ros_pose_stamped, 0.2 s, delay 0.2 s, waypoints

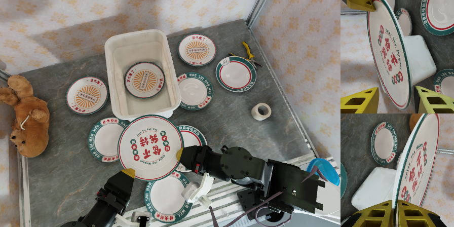R 208 -28 249, 49 69 -53, 30 44 85, 4. L 193 110 270, 61 -63 -48, -32 35 -88, 35. Camera 177 13 753, 29 -9 -95, -29 -96 0
right_pose: {position: {x: 0.2079, y: -0.0283, z: 0.2494}, orientation: {x: 0.262, y: 0.835, z: 0.462, w: 0.148}}
right_gripper: {position: 0.0042}
left_pose: {position: {x: 0.1935, y: 0.1097, z: 0.2698}, orientation: {x: -0.316, y: 0.799, z: -0.473, w: 0.197}}
left_gripper: {position: 0.0353}

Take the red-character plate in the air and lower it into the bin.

right_pose: {position: {x: 0.2334, y: -0.0232, z: 0.2775}, orientation: {x: 0.309, y: 0.810, z: 0.467, w: 0.173}}
right_gripper: {position: 0.0000}
left_pose: {position: {x: 0.1631, y: 0.1555, z: 0.2672}, orientation: {x: -0.373, y: 0.792, z: -0.434, w: 0.210}}
left_gripper: {position: 0.0361}
